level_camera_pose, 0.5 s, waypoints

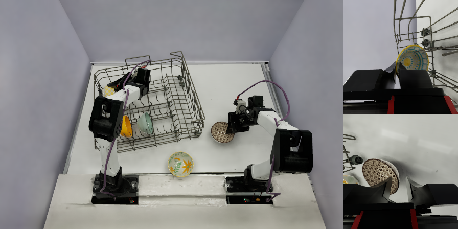R 302 921 434, -39 86 31, 91 32 25, 42. L -307 789 625, -84 24 48, 20 97 -13, 5. Camera 966, 0 87 50, 100 0 0
R576730358461586531591532525042 L423697406416524548520597487005

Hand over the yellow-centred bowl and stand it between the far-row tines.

R576730359461586531591532525042 L424705408416527548520596481000
